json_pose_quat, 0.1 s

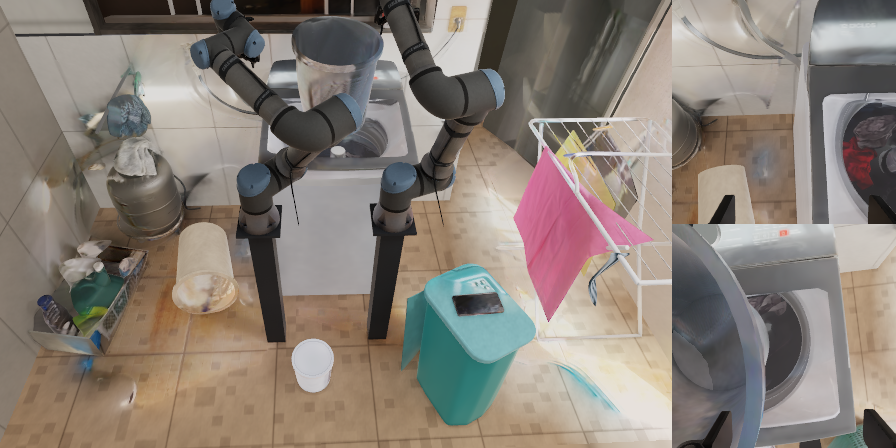R 400 -248 1365, 20 6 -98, -8 -99 -8, 88. L 376 302 1262, 48 -1 -88, -3 -100 -1, 88. Camera -1206 22 2107, 68 -3 -73, -3 -100 1
{"right": {"position": [0.400, -0.248, 1.365], "rotation": [0.034, -0.994, 0.044, -0.099], "gripper": 0.088}, "left": {"position": [0.376, 0.302, 1.262], "rotation": [0.001, 0.968, -0.015, 0.250], "gripper": 0.088}}

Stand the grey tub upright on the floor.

{"right": {"position": [0.405, -0.235, 1.366], "rotation": [0.038, -0.994, 0.050, -0.087]}}
